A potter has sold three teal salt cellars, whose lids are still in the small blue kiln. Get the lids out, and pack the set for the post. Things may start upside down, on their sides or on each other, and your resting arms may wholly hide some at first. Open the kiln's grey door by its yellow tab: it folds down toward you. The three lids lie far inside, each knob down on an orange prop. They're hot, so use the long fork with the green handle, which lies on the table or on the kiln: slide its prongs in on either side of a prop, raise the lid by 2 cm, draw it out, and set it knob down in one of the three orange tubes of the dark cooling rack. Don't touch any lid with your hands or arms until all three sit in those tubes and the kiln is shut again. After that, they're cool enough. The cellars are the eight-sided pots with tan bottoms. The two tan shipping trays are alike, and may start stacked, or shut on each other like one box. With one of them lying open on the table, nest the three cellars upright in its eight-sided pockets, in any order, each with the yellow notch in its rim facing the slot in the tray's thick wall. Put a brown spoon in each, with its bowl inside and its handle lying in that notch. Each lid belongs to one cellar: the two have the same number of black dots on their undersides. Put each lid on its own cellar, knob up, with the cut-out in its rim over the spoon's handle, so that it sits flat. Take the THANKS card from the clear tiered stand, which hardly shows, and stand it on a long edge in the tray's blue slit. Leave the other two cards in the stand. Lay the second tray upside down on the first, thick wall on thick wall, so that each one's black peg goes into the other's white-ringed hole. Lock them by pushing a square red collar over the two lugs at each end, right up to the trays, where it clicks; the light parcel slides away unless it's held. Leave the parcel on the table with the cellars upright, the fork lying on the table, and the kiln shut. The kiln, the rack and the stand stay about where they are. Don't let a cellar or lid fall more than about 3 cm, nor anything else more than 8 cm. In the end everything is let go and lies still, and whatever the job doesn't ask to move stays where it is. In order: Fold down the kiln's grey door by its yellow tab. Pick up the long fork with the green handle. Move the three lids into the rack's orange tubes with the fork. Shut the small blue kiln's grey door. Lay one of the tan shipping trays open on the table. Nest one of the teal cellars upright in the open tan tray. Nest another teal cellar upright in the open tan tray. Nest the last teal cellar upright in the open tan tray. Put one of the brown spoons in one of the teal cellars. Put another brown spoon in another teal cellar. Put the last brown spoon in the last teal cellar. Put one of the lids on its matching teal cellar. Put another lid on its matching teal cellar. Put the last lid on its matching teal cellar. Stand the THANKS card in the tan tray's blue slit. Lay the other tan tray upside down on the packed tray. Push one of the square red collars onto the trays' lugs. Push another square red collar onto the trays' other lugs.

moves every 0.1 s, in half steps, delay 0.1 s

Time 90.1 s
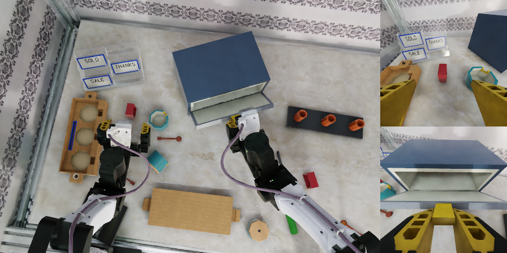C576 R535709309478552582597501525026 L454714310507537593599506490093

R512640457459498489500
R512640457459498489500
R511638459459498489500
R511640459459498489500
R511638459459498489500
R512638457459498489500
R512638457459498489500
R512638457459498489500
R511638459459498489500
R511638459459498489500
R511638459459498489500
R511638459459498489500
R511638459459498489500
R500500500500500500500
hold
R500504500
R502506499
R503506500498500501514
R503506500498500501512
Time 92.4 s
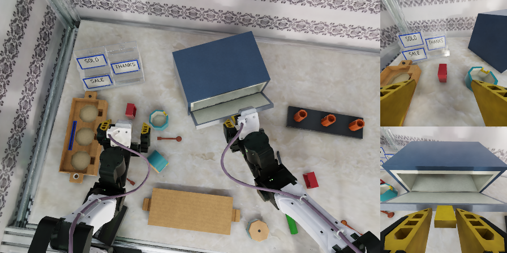C576 R534708309477552583597501526038 L454714310507537593599506490093

R510522487481500492500
R517530476464500487500
R512510483451500483500
R508488491442498482500
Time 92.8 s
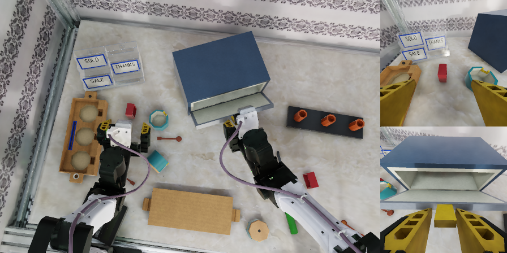C576 R534708309479560577596500527038 L454714310507537593599506490093

R505474506454500488500
R506492511464502490500
R513554490463502489500
R515592478463502489500
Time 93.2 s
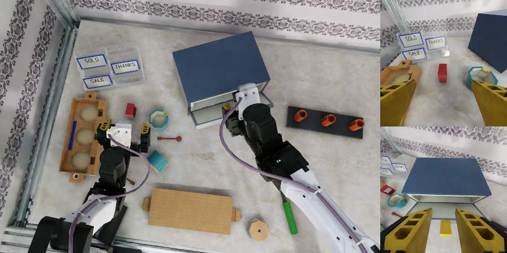C576 R531690315478563575596501527038 L454714310507537593599506490093

R519596475469502489500
R516576482475504491500
R513568487479504493500
R513566487479504493500
